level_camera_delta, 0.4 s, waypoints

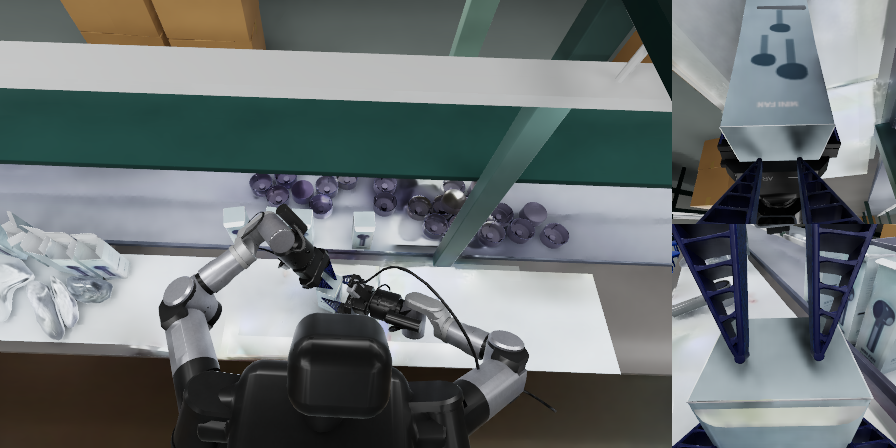R -11 1178 388, -89 25 37, 38 0 93, 68. L 0 1110 384, 50 85 -19, 37 -1 93, 29. Camera 1304, 1 89 47, 100 -1 0

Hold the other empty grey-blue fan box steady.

R499500500500500500496 L472459505500497500517
